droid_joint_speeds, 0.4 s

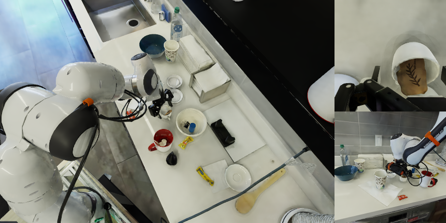R joints 13 22 -2 -120 -32 132 124, 559 35 42, -1 -40 -92, 100 3 -2, 84. Camera 224 -262 927, 34 29 -89, 65 -76 0

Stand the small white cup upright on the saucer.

[0.00, 0.02, -0.01, 0.00, -0.01, 0.02, 0.01, 0.01]
